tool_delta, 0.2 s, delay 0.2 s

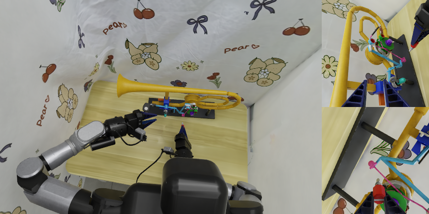R 133 1146 397, 1 39 92, -46 -81 35, 14. L -13 989 392, 89 31 34, -7 82 -56, 24. Camera 1292, 1 91 41, 100 -1 0

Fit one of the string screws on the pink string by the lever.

R452565477475462437486 L500500500500500500501
